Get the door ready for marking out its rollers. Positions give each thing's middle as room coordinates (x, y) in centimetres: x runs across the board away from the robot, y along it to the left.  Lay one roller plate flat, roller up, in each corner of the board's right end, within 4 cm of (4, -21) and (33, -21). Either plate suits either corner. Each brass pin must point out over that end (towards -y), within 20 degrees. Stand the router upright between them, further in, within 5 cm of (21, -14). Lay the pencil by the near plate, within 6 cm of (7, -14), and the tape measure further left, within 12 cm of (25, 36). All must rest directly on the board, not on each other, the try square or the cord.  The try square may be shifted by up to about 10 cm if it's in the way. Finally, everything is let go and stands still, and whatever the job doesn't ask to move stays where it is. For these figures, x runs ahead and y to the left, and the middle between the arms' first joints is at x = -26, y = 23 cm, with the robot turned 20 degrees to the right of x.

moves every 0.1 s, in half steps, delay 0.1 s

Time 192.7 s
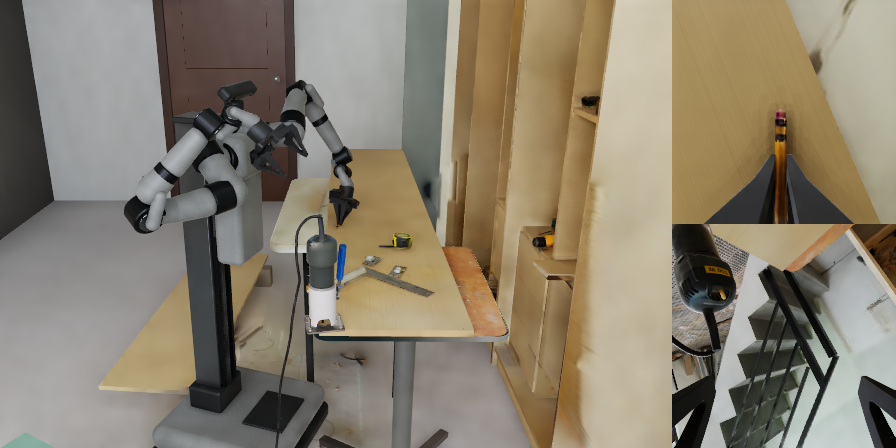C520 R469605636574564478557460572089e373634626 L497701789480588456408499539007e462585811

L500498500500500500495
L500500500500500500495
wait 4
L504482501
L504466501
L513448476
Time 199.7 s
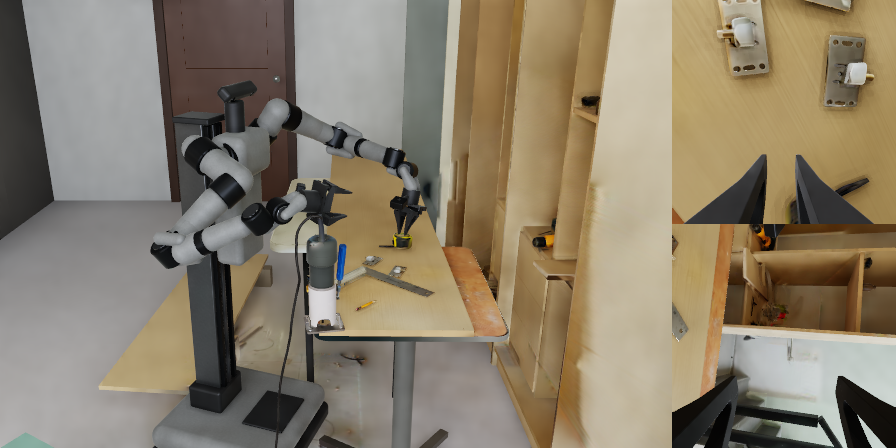C520 R509631644583523551524403505061e390656628 L549679716481596480412493547018e493617788

R601464538514500514500e575414432 L547480630510486498500
R596470535512500515500e580416445 L546480626510486498500
R596476531511502517500 L543482623508488499500
R582500543507508525500 L532486595506490500500
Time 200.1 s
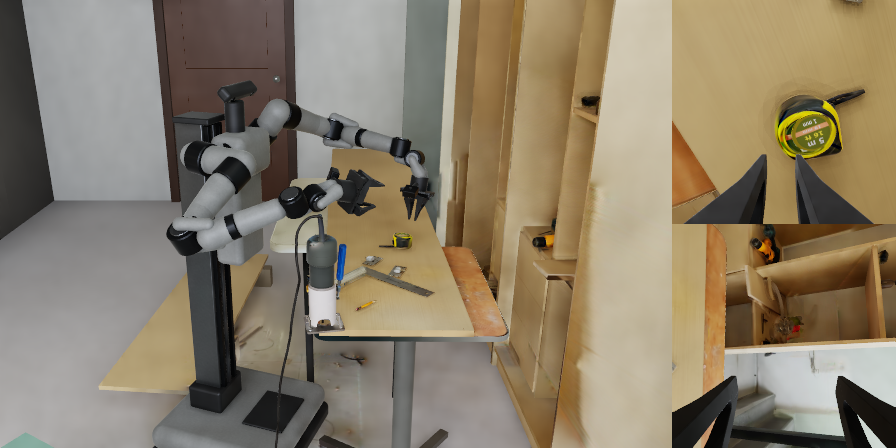C520 R528629653579529555538408495061e405644618 L560675740485598484408492539018e489612794

R571522555503512531500 L522492571504492501500
R551556571498512541500 L507498531
R541572579498512548500 L499500509e501482496
R539578577496514548500 L496502501e502478493
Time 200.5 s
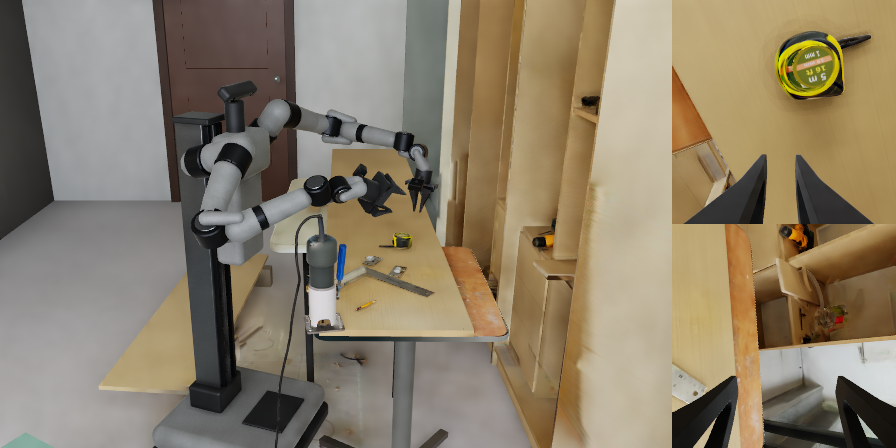C520 R539642665571552547563423489061e420640619 L562675749485598486407491535018e488610796

R541578579496514548500 L502496499
R534582571501514549500 L503490497
R527582563504514547500 L502492495
R507596542513512548500 L499498498
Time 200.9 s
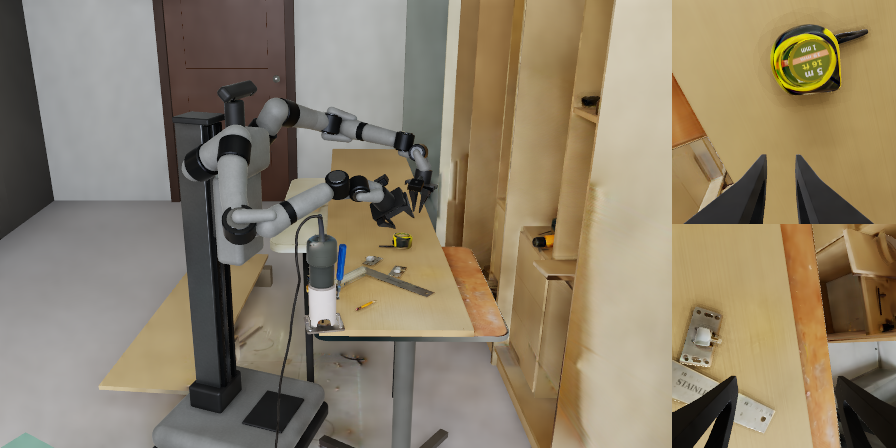C520 R545662679552575541585451481061e435641626 L562674750485598486407491535018e488608796

R489606529522512547500
R479612518526514548500 Le501482491
R469624515527514550500 Le501480491
R472602517521510541500 L503496501
